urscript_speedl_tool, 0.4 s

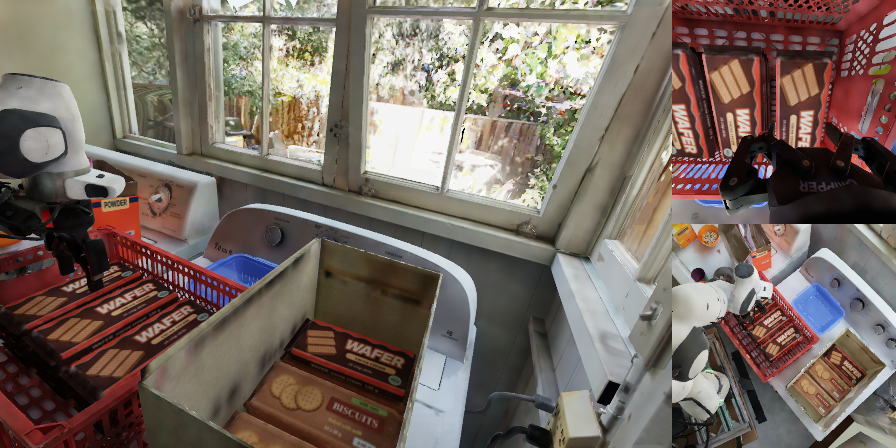R -430 380 519, 0 100 0, -89 1 46, 88. Camera 482, 4 38 92, 99 -11 0

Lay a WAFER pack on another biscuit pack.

speedl(in_tool([0.002, -0.001, 0.018, 0.00, 0.00, 0.00]), a=5)
rq_move(0)
